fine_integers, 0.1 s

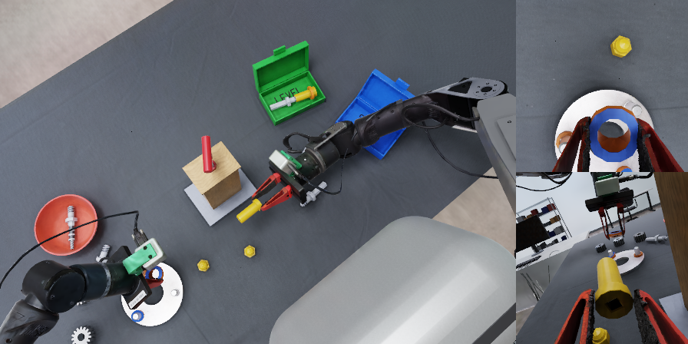R 344 -49 120, 4 100 3, 92 -2 -39, 25. L 369 215 104, -19 -38 -91, -98 6 18, 33. Camera 222 61 919, 21 -17 -96, -63 -77 0
34435,-4871,12049,-13618,-8714,-9509,2508,36889,21498,10351,18981,-19551,1972,3348

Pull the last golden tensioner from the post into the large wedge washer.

30940,2062,12478,-13836,-6817,-7593,599,35520,20570,11176,21231,-14343,1287,2038
